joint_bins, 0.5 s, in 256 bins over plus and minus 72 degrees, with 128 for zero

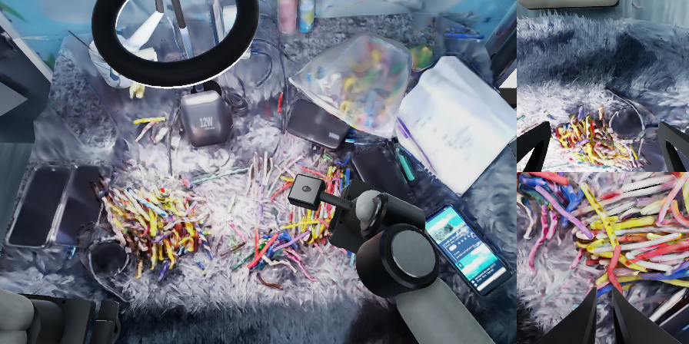R joints -17 40 -28 -113 -33 54 -80, 474 -174 60, 7 22 -97, 94 -33 -1, 12. L joints -22 79 -28 -140 -34 -47 -77, 306 174 154, 3 -2 -100, 3 100 -2, 89. Camera 310 -79 683, 38 6 -92, 5 -100 -5

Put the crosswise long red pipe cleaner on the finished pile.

128 124 128 131 128 133 130 36 128 128 128 128 128 128 128 253
